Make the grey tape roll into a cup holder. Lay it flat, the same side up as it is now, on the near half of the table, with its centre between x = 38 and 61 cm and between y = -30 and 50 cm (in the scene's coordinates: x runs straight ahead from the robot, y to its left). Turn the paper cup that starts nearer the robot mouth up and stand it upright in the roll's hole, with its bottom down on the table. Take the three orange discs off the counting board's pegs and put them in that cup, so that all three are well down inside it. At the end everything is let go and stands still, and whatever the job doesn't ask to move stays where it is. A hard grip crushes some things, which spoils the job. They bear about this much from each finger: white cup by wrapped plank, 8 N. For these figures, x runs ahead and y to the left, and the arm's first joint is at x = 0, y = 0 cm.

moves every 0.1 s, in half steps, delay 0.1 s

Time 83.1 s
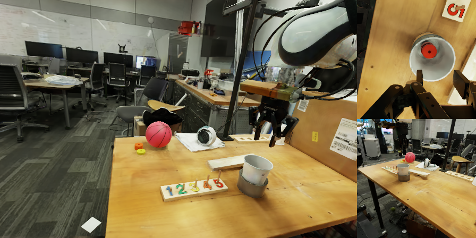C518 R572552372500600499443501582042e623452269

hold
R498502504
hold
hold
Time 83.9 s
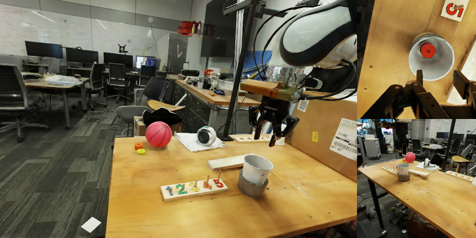C518 R572552372500600500443500582042e623452268

hold
hold
hold
hold
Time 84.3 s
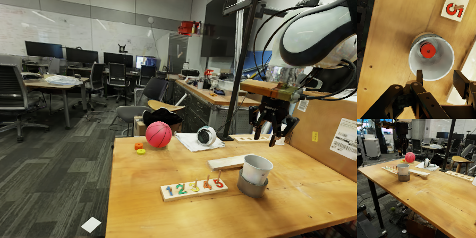C518 R572552372500600500443500582042e623452268

hold
hold
hold
hold
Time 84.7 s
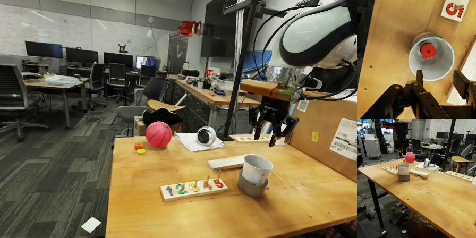C518 R572552372500600500443500582042e623452268

done
